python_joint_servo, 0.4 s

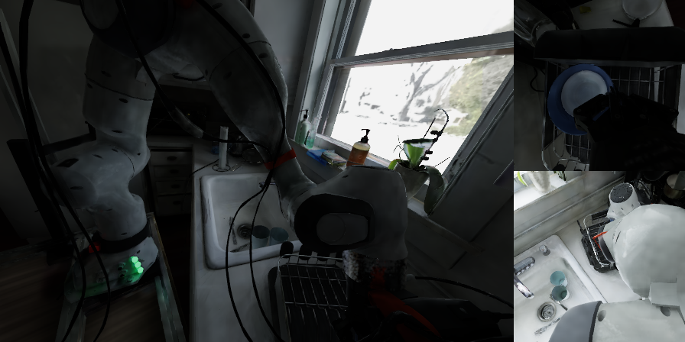R joints -31 19 -27 -121 -22 153 -94, 313 -560 125, -12 -40 -91, -85 52 -12, 4. Camera 46 -508 528, 58 69 -43, 80 -59 12
arm.servo_j([-0.547, 0.337, -0.466, -2.119, -0.385, 2.673, -1.639])
arm.gripper.move(0.004)

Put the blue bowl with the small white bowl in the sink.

arm.servo_j([-0.515, 0.270, -0.480, -2.146, -0.416, 2.627, -1.616])
arm.gripper.move(0.000)
